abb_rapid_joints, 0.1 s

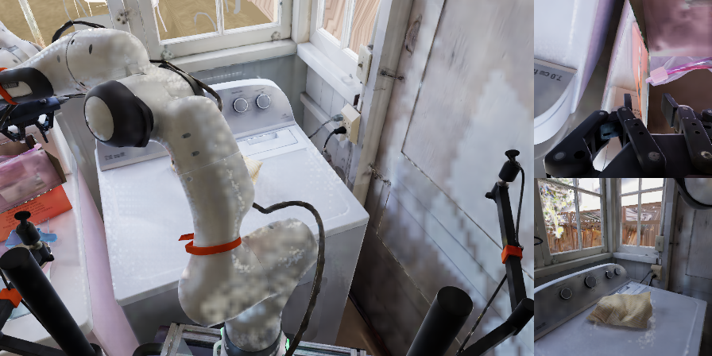R joints 45 40 26 -71 -22 113 22, 363 676 220, 9 9 -99, -75 66 0, 39. Camera -377 -92 892, 72 13 -68, 17 -99 0
MoveAbsJ [44.7,39.5,26.3,-70.8,-21.6,113.3,22.2], vmax, fine, tool0;
g_MoveTo 39.1;

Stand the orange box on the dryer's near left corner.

MoveAbsJ [44.1,39.9,26.2,-73.8,-22.1,118.1,21.3], vmax, fine, tool0;
g_MoveTo 36.2;
